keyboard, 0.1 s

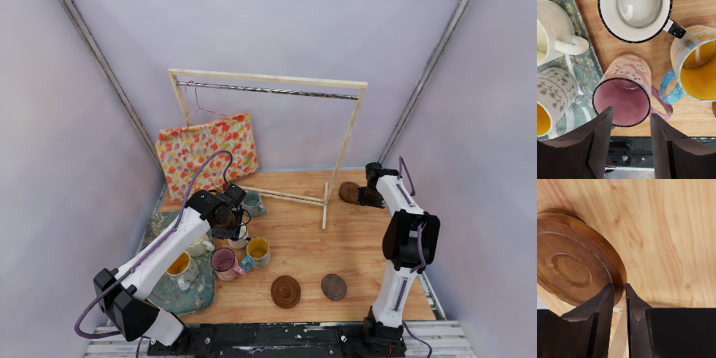R 381 770 523, 25 95 19, -31 27 -91, 12. L -152 663 325, -3 94 34, 99 8 -15, 37. Camera 873, -2 75 66, 100 3 0

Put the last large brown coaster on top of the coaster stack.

R> w11 i1 x12 L> d10 f4 w2 k1 e1 x1
